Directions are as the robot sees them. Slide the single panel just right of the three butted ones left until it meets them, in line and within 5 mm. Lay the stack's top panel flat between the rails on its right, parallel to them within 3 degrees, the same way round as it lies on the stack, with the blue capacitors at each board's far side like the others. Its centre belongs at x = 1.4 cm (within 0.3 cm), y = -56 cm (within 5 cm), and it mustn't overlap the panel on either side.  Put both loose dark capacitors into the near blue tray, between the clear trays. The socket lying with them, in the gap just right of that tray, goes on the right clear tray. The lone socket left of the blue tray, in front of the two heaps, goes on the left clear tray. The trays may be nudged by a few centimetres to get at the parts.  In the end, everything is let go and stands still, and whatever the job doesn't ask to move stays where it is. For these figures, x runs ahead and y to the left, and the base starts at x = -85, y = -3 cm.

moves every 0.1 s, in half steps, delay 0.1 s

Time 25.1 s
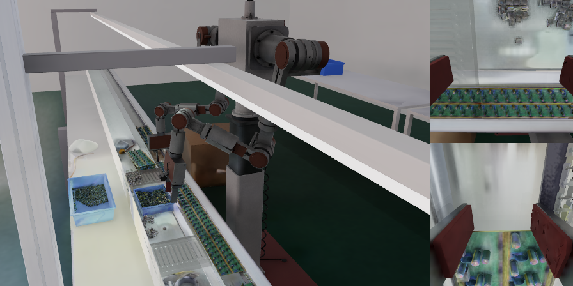C520 R421724787499600500594501534045e502639773 L456679593486599496467499594084e541637592 E500547

R523500440
R521500440
R521500440
R521500440
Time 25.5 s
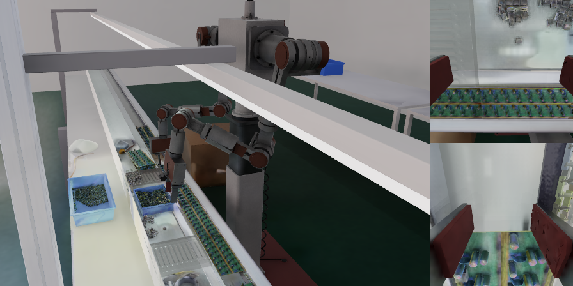C520 R426724775499600500594501534045e507639766 L455679593486599496467499594084e541637592 E500547

R518500449
R515500463
R510500474
R508500480
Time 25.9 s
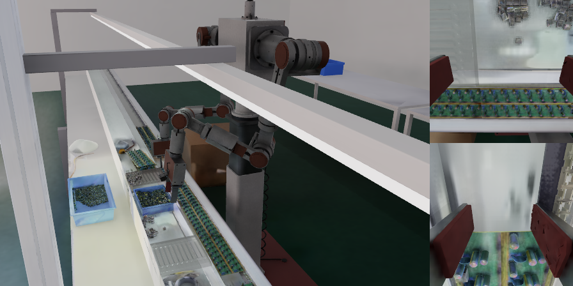C520 R429724765499600500594501534045e511638761 L455679593486599496467499594084e541637592 E500547

R504500489
hold
hold
hold
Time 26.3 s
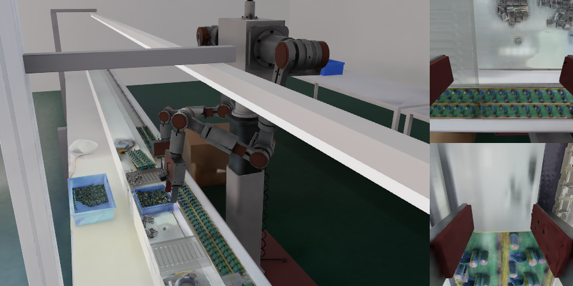C520 R430724763499600500594501534045e512638759 L455679593486599496467499594084e541637592 E500547

R497480512
R494458521498502499500
R493428512
R491404501500498500500
R485408500
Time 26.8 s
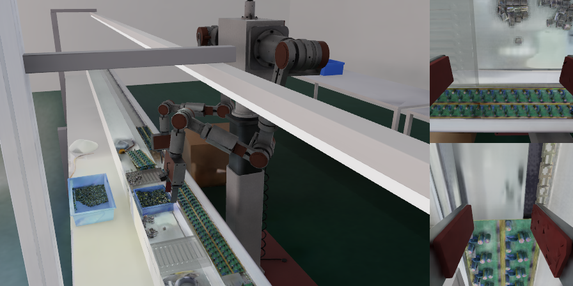C520 R430713765500600499594500534045e510638760 L455679593486599496467499594084e541637592 E500547

R476420506
R450448506500478500500
R429474505500456500500
R402488509499446502500
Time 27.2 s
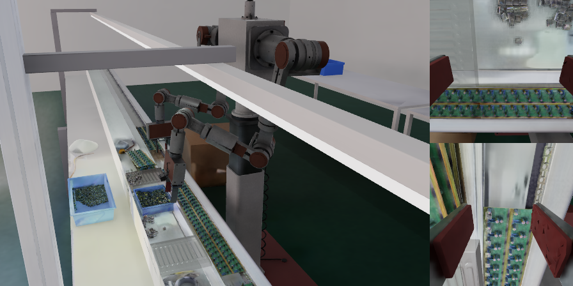C520 R422699766500600499589500545045e501639763 L455679593486599496467499594084e541637592 E500547

R381494514501442503500
R398500514501452503500
R423506511499464502500
R453520510500482500500
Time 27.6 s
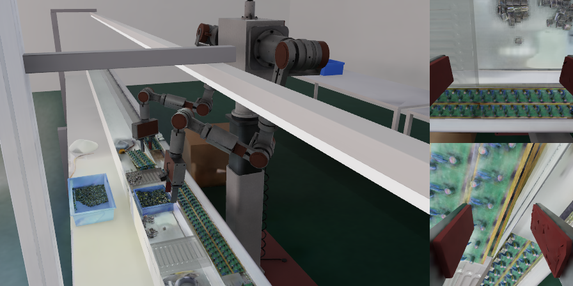C520 R402699768499600499565501576045e482638771 L456679593486599496467499594084e541637592 E500547

R472530511
R490520505
R497504501
hold
